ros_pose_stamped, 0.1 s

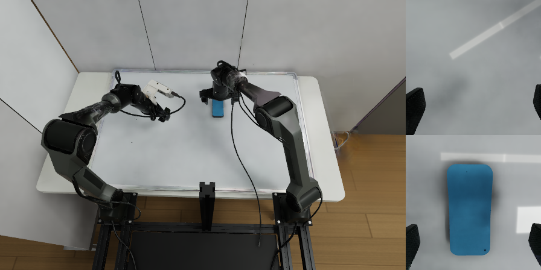R 430 -64 69, 19 -1 -98, 1 -100 1, 100. L 344 187 124, 32 -19 -93, -51 -86 0, 99. Camera -199 -8 938, 47 1 -88, 1 -100 -1
right_pose: {position: {x: 0.4305, y: -0.0636, z: 0.0694}, orientation: {x: 0.996, y: 0.005, z: 0.094, w: 0.005}}
right_gripper: {position: 0.1004}
left_pose: {position: {x: 0.3440, y: 0.1868, z: 0.1236}, orientation: {x: 0.947, y: -0.261, z: 0.181, w: 0.052}}
left_gripper: {position: 0.0995}

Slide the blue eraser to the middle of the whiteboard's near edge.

right_pose: {position: {x: 0.4305, y: -0.0565, z: 0.0644}, orientation: {x: 0.995, y: 0.004, z: 0.095, w: 0.006}}
left_pose: {position: {x: 0.3446, y: 0.1869, z: 0.1236}, orientation: {x: 0.947, y: -0.261, z: 0.183, w: 0.049}}
left_gripper: {position: 0.1001}
